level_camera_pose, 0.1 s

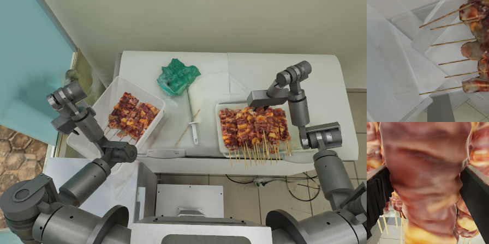R 379 1087 445, 0 100 0, 100 0 8, 48. L -479 1082 350, 0 100 0, 77 0 64, 96. Camera 1310, 0 95 32, 100 0 0
R595772361500600500600500508048 L380770337500600500577500564096

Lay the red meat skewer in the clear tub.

R595772361500600500600500508042 L380770337500600500577500564095
